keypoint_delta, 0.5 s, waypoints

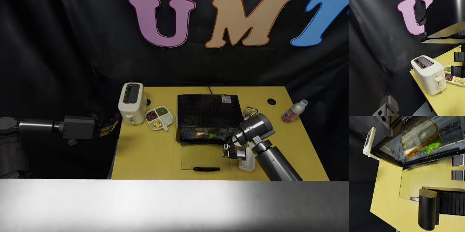R 232 776 330, -76 48 44, -33 -87 37, 121, tips -60 -29 152, -101 -167 147, -76 -186 143, -6 -90 63. L -379 652 404, -32 44 84, 94 7 33, 128, tips -62 48 147, -95 191 126, -74 219 119, -11 105 32. Base. Camera 957, 0 85 53, 100 0 0

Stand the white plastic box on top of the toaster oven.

R572452514665541415523671437t500500500i500500500m500500500r500500500 L500500500500500500500500500t500500500i500500500r500500500 B500500500
